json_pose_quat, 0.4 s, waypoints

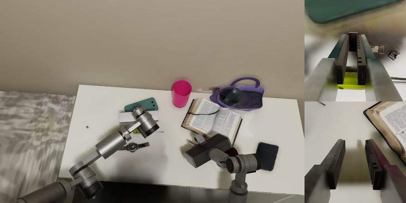R 441 -173 111, 53 28 -80, 53 -84 6, 21. L 551 67 36, 31 5 -95, 14 -99 -1, 8. Camera 29 -11 1217, 47 2 -88, 7 -100 2
{"right": {"position": [0.441, -0.173, 0.111], "rotation": [0.059, -0.909, -0.274, -0.309], "gripper": 0.021}, "left": {"position": [0.551, 0.067, 0.036], "rotation": [0.015, -0.985, -0.068, -0.159], "gripper": 0.008}}

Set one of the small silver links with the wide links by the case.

{"right": {"rotation": [0.058, -0.909, -0.274, -0.309], "gripper": 0.020}, "left": {"position": [0.557, 0.062, 0.023], "rotation": [0.014, -0.984, -0.068, -0.162], "gripper": 0.023}}
